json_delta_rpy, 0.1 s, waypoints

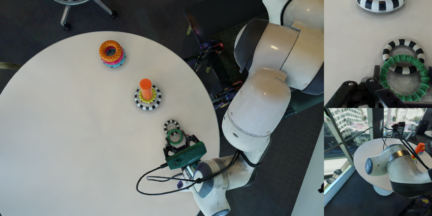R 480 166 18, 1 -81 -59, -100 -1 -1, 63. Camera 568 238 1066, -8 -18 -98, -91 41 0

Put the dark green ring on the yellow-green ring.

{"arm": {"position": {"x": 5.3, "y": -34.2, "z": 76.8}, "rotation": {"roll": 0.2, "pitch": 0.7, "yaw": 0.0}, "grip": 0.26}}
